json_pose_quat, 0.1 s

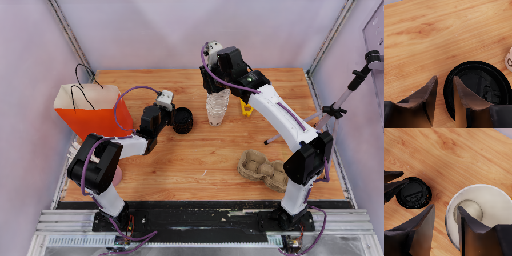R 431 -26 281, 70 46 -55, 55 -83 0, 27. L 431 121 120, 90 -37 -24, -38 -93 -1, 20. Camera -166 22 945, 52 2 -85, 0 -100 -2
{"right": {"position": [0.431, -0.026, 0.281], "rotation": [0.135, -0.843, -0.256, -0.454], "gripper": 0.027}, "left": {"position": [0.431, 0.121, 0.120], "rotation": [0.116, 0.771, -0.155, 0.607], "gripper": 0.020}}

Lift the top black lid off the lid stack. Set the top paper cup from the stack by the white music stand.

{"right": {"position": [0.429, -0.028, 0.281], "rotation": [0.138, -0.837, -0.251, -0.467], "gripper": 0.026}, "left": {"position": [0.433, 0.120, 0.108], "rotation": [0.125, 0.772, -0.159, 0.603], "gripper": 0.021}}
